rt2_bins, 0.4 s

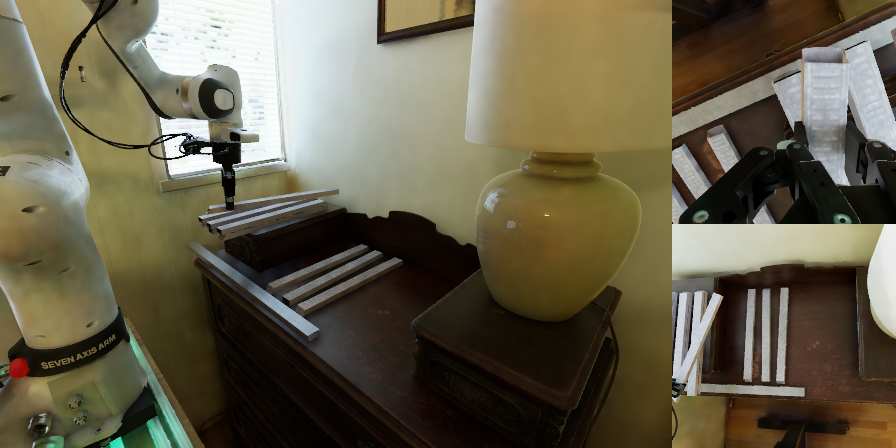R 387 282 200, -8 1 -100, 39 92 -3, 32. Camera 5 -563 463, 64 69 -35, 73 -68 -1

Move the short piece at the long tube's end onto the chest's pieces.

0 135 187 112 129 129 180 255
